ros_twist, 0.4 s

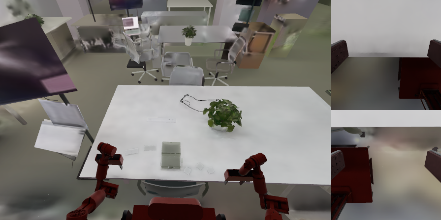R 323 -415 81, 2 -1 -100, -1 -100 1, 94. L 404 416 86, 3 0 -100, 1 -100 0, 94. Camera -63 16 1156, 71 3 -71, 3 -100 -1

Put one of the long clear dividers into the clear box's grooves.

right_twist: {linear: {x: 0.054, y: 0.089, z: 0.056}, angular: {x: 0.04, y: -0.23, z: 0.16}}
right_gripper: {position: 0.094}
left_twist: {linear: {x: 0.095, y: -0.071, z: 0.021}, angular: {x: -0.02, y: -0.20, z: -0.08}}
left_gripper: {position: 0.094}
